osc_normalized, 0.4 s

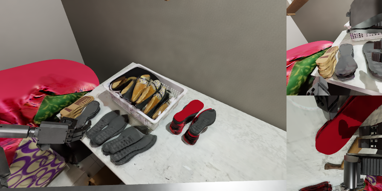R -38 -460 48, 37 13 -92, -8 -98 -17, 67, tips -59 -54 144, -78 -131 143, -53 -149 141, -6 -90 63. L 450 389 119, 81 33 -48, 33 -94 -9, 129, tips -61 47 147, -95 192 126, -73 218 120, -11 105 32. Base. Camera 58 -2 733, 69 -1 -72, -2 -100 -1

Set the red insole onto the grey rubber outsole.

[0.006, 0.003, -0.017, 0.001, -0.008, -0.001, 0.28, 0.004, -0.042, -0.024, 0.019, 0.033, -0.012, 0.080, 0.164, -0.079, 0.000, 0.000, 0.000, 0.000, 0.000, 0.000, 0.000, 0.000, 0.000, -1.00, 0.000, 0.000, 0.000, 0.000, 0.000, 0.000, 0.000, 0.000, 0.000, 0.000, 0.000, 0.000, 0.000, 0.000, -0.001]
